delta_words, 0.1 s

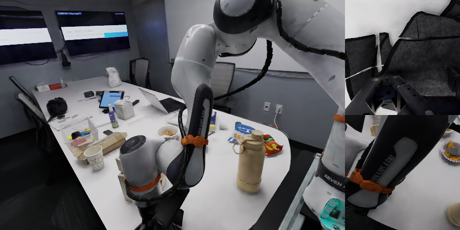R -101 572 330, 6 100 -7, -50 -3 -86, 61. Camera 603, -4 42 91, 100 10 0

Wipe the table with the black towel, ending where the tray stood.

R right 42 down 10 away 39 tipaway 1 tipright 2 close 1
